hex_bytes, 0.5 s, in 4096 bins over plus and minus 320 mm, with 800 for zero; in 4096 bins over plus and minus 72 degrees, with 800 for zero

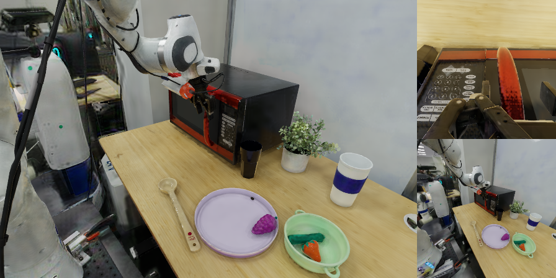R -11 370 820, 20 97 16, -62 0 78, 63. Camera 572, 0 50 86, 100 -1 0

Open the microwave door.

7E680480E7FE7FB7FCC68
